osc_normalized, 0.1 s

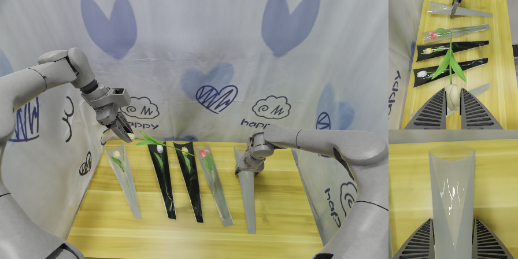R 597 -223 19, 28 0 -96, -4 -100 -1, 82. L 565 274 291, 2 -32 -95, -100 -5 -1, 29. Camera -51 -7 937, 71 3 -70, 4 -100 -1

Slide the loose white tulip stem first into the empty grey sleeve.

[0.000, 0.000, 0.000, -0.002, 0.003, 0.005, -0.24, 0.000, 0.000, 0.000, 0.000, 0.000, 0.000, 0.59]
